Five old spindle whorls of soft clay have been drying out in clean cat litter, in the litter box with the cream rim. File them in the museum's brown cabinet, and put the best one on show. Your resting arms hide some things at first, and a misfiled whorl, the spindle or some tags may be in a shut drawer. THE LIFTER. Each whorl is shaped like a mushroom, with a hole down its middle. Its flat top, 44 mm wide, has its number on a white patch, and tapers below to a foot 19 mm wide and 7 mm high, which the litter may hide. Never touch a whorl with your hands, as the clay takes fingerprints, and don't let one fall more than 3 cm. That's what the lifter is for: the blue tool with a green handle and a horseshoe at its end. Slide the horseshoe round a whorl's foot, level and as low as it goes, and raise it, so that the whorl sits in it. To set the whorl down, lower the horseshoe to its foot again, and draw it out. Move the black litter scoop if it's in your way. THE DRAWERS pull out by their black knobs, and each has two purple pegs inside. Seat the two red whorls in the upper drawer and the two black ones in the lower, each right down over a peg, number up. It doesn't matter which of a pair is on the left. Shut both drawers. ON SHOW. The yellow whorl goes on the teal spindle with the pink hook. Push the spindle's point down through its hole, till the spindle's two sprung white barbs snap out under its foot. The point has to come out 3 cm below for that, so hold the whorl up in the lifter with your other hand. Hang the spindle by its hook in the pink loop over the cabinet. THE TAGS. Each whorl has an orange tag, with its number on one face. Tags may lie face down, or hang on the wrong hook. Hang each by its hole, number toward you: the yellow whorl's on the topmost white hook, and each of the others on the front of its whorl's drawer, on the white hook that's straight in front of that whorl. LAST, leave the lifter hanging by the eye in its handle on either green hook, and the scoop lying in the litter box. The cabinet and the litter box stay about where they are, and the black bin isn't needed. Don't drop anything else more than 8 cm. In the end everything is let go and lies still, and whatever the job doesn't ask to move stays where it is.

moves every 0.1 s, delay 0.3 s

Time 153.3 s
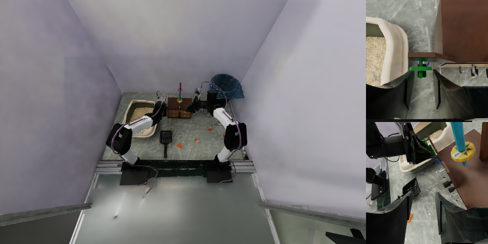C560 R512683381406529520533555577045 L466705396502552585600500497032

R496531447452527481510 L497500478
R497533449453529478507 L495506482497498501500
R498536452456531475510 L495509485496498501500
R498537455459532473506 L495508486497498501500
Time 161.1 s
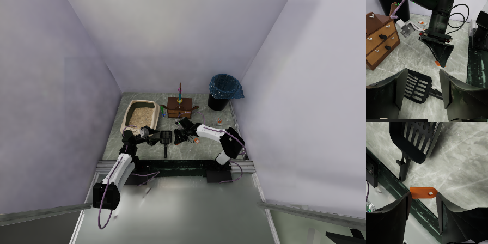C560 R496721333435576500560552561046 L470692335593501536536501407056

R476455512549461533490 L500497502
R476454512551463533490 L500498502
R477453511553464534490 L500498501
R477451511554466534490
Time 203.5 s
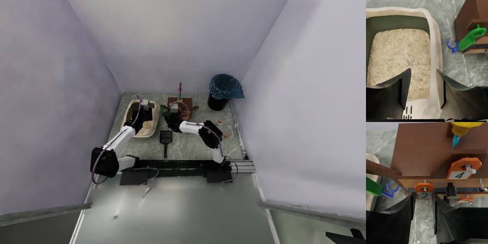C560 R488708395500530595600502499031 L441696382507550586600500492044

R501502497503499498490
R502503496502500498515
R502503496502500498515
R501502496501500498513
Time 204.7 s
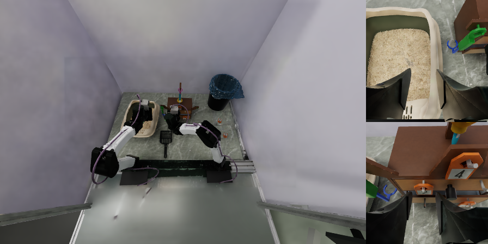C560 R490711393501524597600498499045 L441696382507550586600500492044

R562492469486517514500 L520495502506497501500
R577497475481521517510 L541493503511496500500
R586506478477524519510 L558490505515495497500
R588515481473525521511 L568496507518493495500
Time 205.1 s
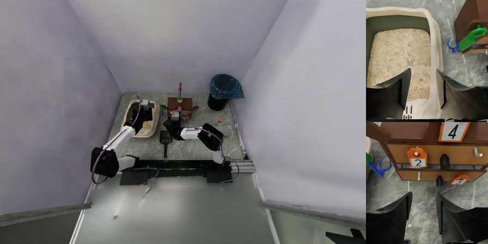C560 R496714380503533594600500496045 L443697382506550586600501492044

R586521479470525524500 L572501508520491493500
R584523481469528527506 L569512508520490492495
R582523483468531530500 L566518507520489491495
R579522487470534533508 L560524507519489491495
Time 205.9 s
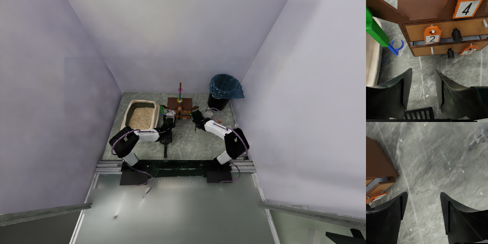C560 R552721379528576559571525434066 L488717379507533594599506490040

R553510510479539536500 L523489529513492490500
R551510511480540536500 L511480536511494491500
R549507514482541536500 L505478539509495493500
R543503517485540534500 L499483541506496496500
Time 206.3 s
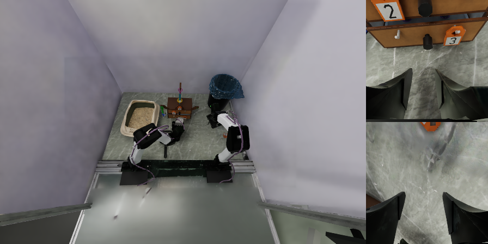C560 R577726383523592531529524407072 L501729381505525597600505493039

R537500518487539532500 L498488541504498498500
R523497511489531527500 L501490535
R511495506490525523500 L503492529
R498493496492516518500 L504494519
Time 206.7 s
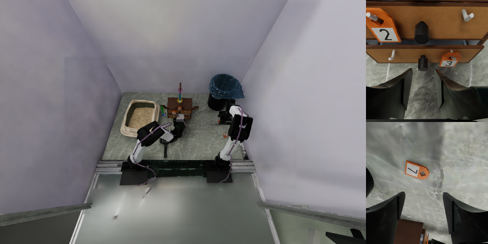C560 R598730393505599514485515402072 L501725392501519598600500499039

R492490493494511513500 L503494513
R490490491495507510500 L502494509
R493490493496506508500 L502493508
R494490494497505507500 L501493508
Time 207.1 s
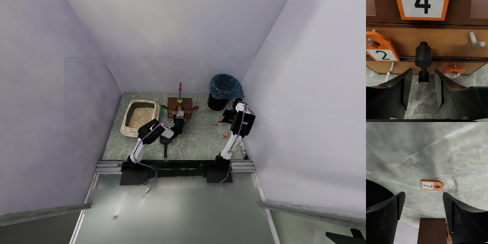C560 R602732396494599509467507406072 L502725397501518598600499499039

R495490495497505507500 L500494508
R496491495497504506500 L500494507
R497494494497503504500 L500494506
R498498494497501502500 L500494504
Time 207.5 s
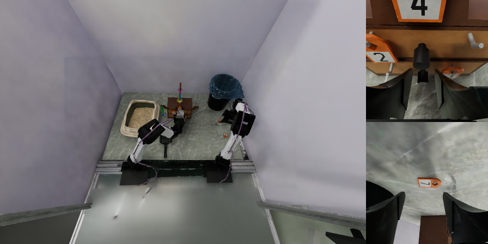C560 R601731395491599508465505407072 L502725398502519598600500498039

R498501495 L500494504
R499501498 L500494504
L500494504
L500494504
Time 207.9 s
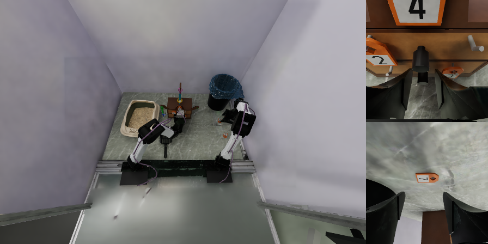C560 R601729394488599506462501408072 L502725398502519598600501498039

L500494504
L500494504
L500494504
L500494504
L500494504
R498509501501498499500 L501495492
R496517501501496499500 L502495481
R495521501500496499500 L499502465498500502500
R494525498499496500500 L495509449496500505500
R495524497499497500500 L487500434487503506500
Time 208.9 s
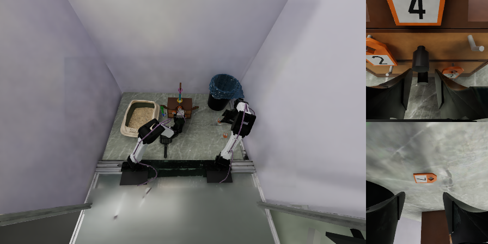C560 R601729394488599506462501408072 L502725398502519598600501498039

R494521497500497500500 L480486427481506504500
R494517498500497499500 L469471425473507501500
R494515499500497499500 L465466422468508499500
R494512499 L463480416461507500500
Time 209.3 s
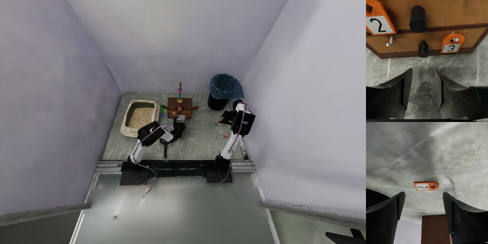C560 R601735394487599506462500407072 L500729383505529595599509492039

R495510497 L458500408455506503500
R495509496 L457518404450502506504
R495507495 L460520403448499506500
R495507495 L463522407450495506500
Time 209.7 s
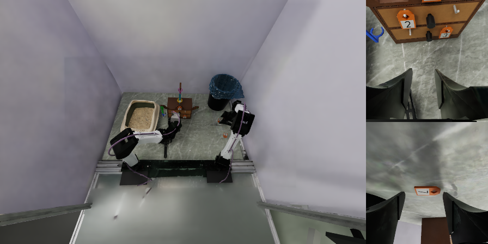C560 R600737395488599507463502407072 L492710365516550585599497484039

R495507494 L464523409452491507500
R496506495 L465526416456489509500
R498503497 L467526423461488510500
L472521439469489509500
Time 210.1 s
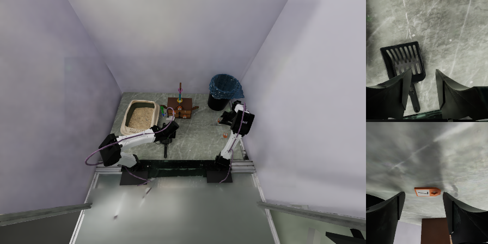C560 R600738395488599506463501407072 L485713344514582555599492487042

L477518451476490508500
L483512466484493507500
R500501498 L486509476490496506500
R500501498 L488507482494497506500
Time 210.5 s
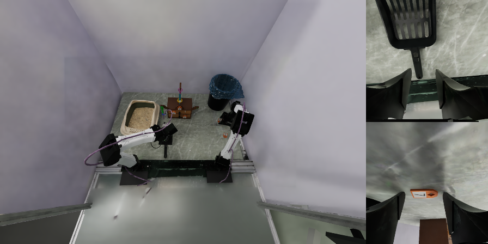C560 R599739394487599505464500407072 L479718327506596527600494499042

R500501498 L489507485496498505500
R500501498 L489506487496499505500
R500501498 L489506487497499505500
R500501498 L490506489497499505500
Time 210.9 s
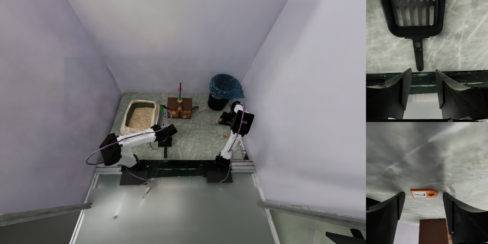C560 R599739394487599505464501407072 L478719325505597523600494502042

R500501498 L491506491498499504500
R500501498 L493504496499499503500
R500501498 L496502499
R500501498
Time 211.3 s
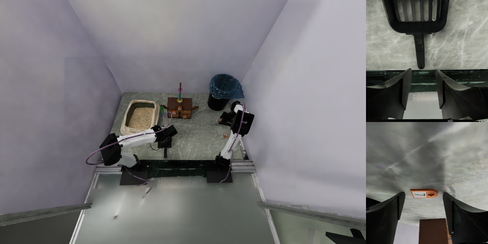C560 R599739394487599505464501407072 L477720322502598521600497502042

R500501498
R500501498 L500499502
R500501498
R500501498 L500499502
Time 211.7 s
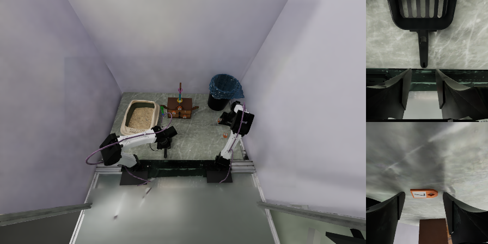C560 R599739394487599505464501407072 L476720321501598520600499503042

R500501498
R500501498
R500501498500500500463 L500509505
R500501498500500500463 L500519509
R501501499500500499473 L499529512
R502501499500500499490 L502533514501500499500
R502501499500500499490 L504529516
R502501500500500499490 L506524516502500497500
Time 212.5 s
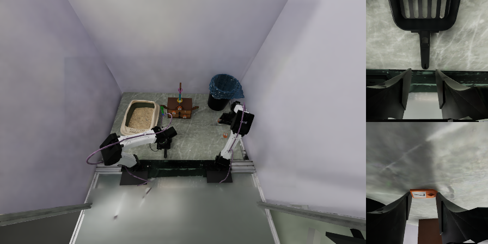C560 R599739394487599505465500406046 L475724321499598519600501503042

L507520515502501496500
L506519513502501497500
R501489499 L505514510502501497500
R501477499 L505508508
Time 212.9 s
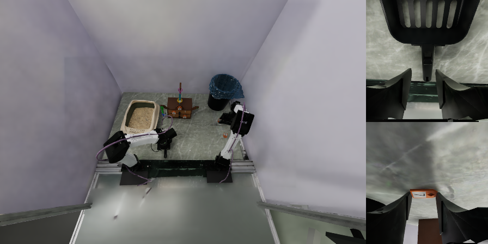C560 R599739394487599505465500406046 L474732324498598519600501504042

R501469499 L505504508
R502462500 L503502507
R501462503 L502502506
R501465505503501500490 L501502505
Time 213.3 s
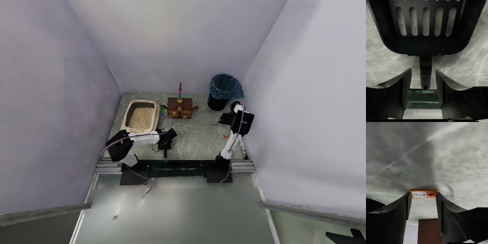C560 R599739393487599504465499406046 L475735325499598520600500504042

R500470505504501500490 L501502504
R499473505504501501490 L500502502
R500474506504501501490
R499474506504501501490
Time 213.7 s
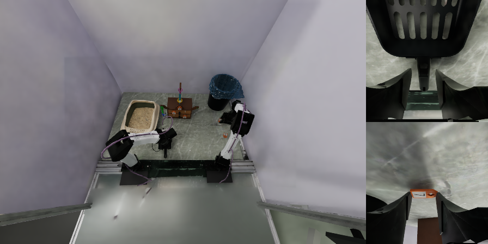C560 R599736392488599502465497406046 L475736326500598521600499504042

R500476506505501500490
R499483504504501501490
R498492502
R498501501
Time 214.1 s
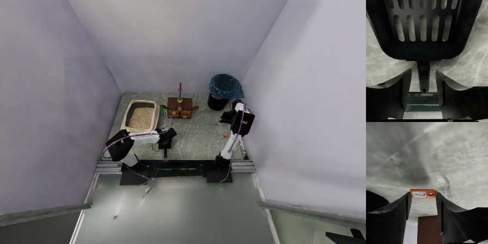C560 R600730393489599505465501406046 L475736326500598521600499503042

R499505501
R499506500
R500506500
R500507500
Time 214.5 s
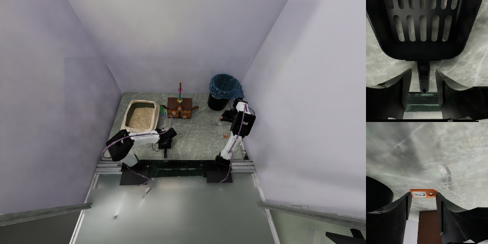C560 R599728394488599506465502406046 L475736326500598521600499503042

R500506500
R500506500
R500506500
R501505500
R501503501
hold
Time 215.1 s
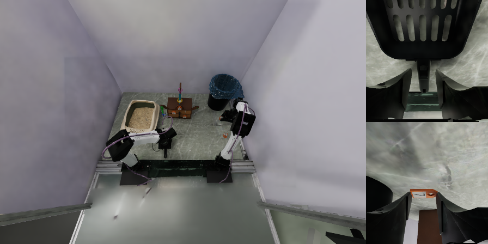C560 R599728394488599506465501406046 L476736326501598521600499503042

hold
hold
hold
hold
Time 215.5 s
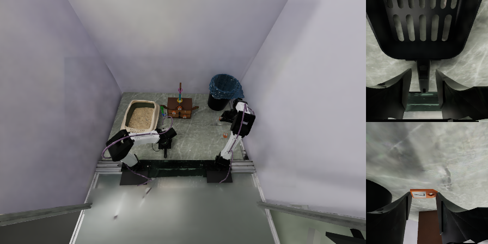C560 R599729394487599506465501406046 L476736326501598521600499503042

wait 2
R497494491501494498490 L500500500499500500468
R494488482502489496490 L500500500500500500468
R486478468503478491490 L500500500500500500476
R479466457505468486490 L500500500500500501489
R473459461508458481490 L500500500500500501489
R470460469510452478490 L500500500500500500489
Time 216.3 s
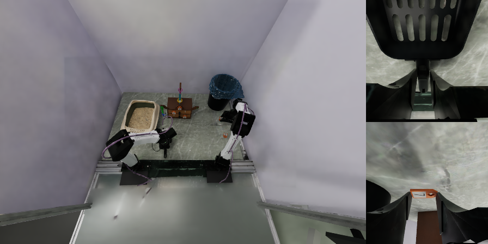C560 R598730390488599504470500405046 L476736326501598520600498503022

R471472475508450476490
R472483477506450475490 L500500500500500501490
R474488481505450474490 L497488498499500502490
R476487485506450473490 L495477496498500503490
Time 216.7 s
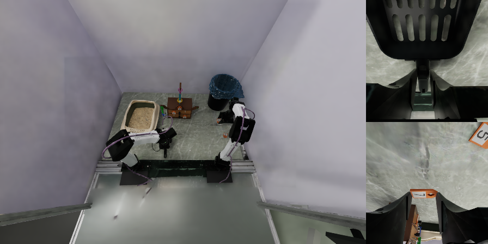C560 R586717381501599511511511401046 L476736326501598520600499503022

R477485491507451472490 L493458495498500503490
R477485494508451471490 L493441495499500502490
R478486497508452469490 L491423496501501499490
R478487498508453468490 L487414496501503499490
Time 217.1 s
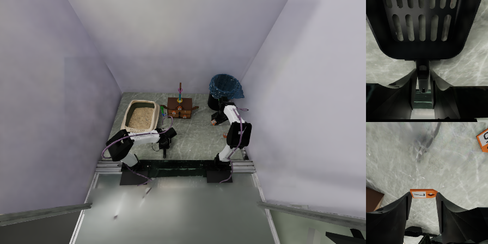C560 R573714376513597519559508419046 L474733325497598518600502503022

R478486501509454467490 L474415504501505499490
R477485504509455466490 L463420513500507501490
R476484507510456465490 L447438527499508503490
R475483509511457464490 L440451536498509504490
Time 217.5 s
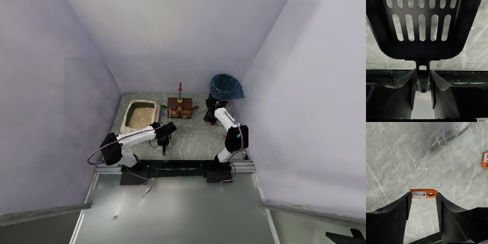C560 R561712374523591534590493457046 L475709327502598521600497502022

R473484512512458463490 L437469543498510503490
R472484514512458462490 L440480549498511502490
R468485517514460460490 L446493554498512501490
R466487519514461459490 L450500560499513500490
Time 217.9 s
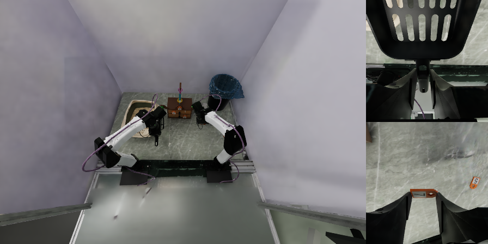C560 R548710374527581553595468501046 L457693340500598522600499505022

R462488520515463457490 L453505563501513499490
R459485521517464457490 L455507568504513498490
R456481522519467457490 L457509571506512497490
R454479521521469456490 L457511572507511497490
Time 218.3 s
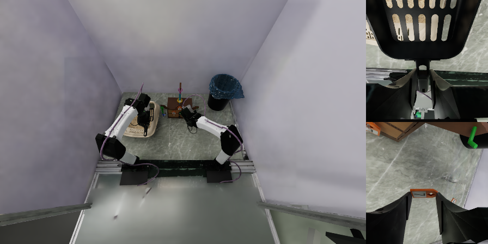C560 R534708377524566571571438534046 L438694357497599515600502504022

R458484520520474459490 L465515563508510498490
R463489517518479461490 L472518552508510498490
R479492521515488472490 L486523535508509499490
R492491525512494483490 L495525525508507498490
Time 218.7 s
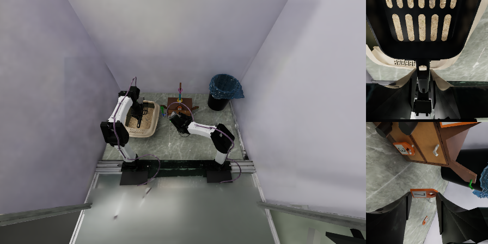C560 R517708381515547587527414542046 L422700376499599515600501500022

R502490525509499491490 L500530518508505498490
R507490523508502496490 L502536512506504498490
R508492517506503498490 L501537512506503498490
R506493511505503499490 L501537515507502499490
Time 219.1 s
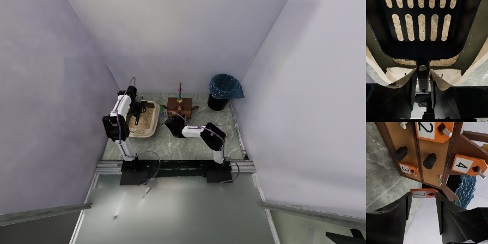C560 R509709386511537592501407537046 L419710381500599516600501495022

R504490506505502500490 L501537516507502499490
R503489505505502501490 L500538515507502499490
R504490505504502501490 L500534515507502499490
R505491504504503501490 L500529515506502499490
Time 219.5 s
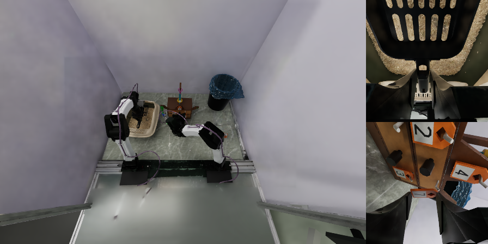C560 R511710389513535593499407536046 L419721381501599515600500494022

R505492504503503501490 L500520515506502499490
R505493503503503500490 L500520509503502499490
R504494502 L500515506503502499490
R501496500 L501509505503502498490
